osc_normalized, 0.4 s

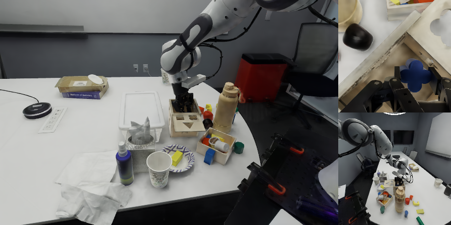R 592 -73 102, -39 0 -92, -3 100 1, 44. Camera 160 535 605, 56 -62 -56, -72 -69 4

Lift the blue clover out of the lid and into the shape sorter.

[-0.031, -0.004, -0.067, 0.000, 0.000, 0.000, 0.90]
